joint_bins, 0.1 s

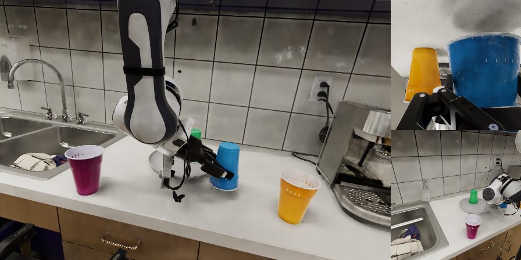R joints -25 27 10 -134 -115 123 156, 505 -283 209, 30 -83 -47, 94 34 0, 76. Camera -15 -265 476, 94 16 -29, 20 -98 9

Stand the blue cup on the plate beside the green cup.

128 128 128 128 128 128 128 223
